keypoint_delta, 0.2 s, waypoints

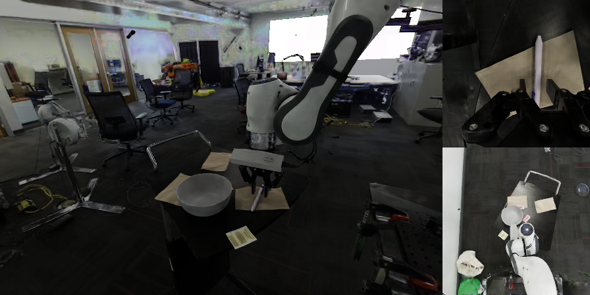R 106 423 566, 0 100 1, -90 0 43, 37. Camera 455, -2 42 91, 100 4 0

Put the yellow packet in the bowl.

R492457480539500490459500507
